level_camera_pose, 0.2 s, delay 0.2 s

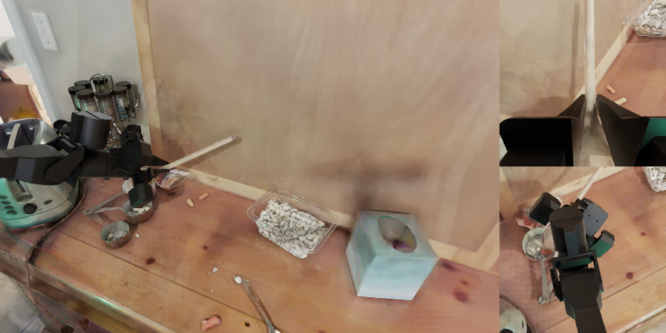R -192 406 565, 69 42 59, 30 57 -77, 11. Camera 534, 3 57 82, 100 -5 0
R452601391569542559530557423011

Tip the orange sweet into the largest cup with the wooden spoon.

R459606377552572545547520414000
